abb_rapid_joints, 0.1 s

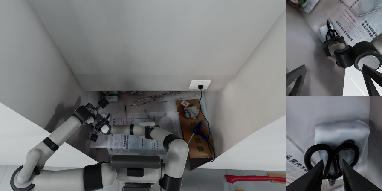R joints -32 -24 -87 -68 -67 21 -79, 324 299 45, 29 7 -95, 32 93 17, 29. L joints -103 93 -81 -138 74 71 -13, 277 253 344, 31 0 -95, -63 -75 -21, 89. Camera -90 -43 1241, 50 3 -87, 3 -100 -2
T_ROB_R: MoveAbsJ [-31.5,-24.1,-86.6,-68.3,-67.4,21.2,-78.8], vmax, fine, tool0;
T_ROB_R: g_MoveTo 29.4;
T_ROB_L: MoveAbsJ [-102.9,93.3,-81.3,-137.6,74.3,70.6,-13.1], vmax, fine, tool0;
T_ROB_L: g_MoveTo 89.1;

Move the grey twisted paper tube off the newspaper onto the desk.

T_ROB_R: MoveAbsJ [-35.5,-19.5,-85.6,-76.7,-65.9,20.8,-82.3], vmax, fine, tool0;
T_ROB_R: g_MoveTo 28.9;
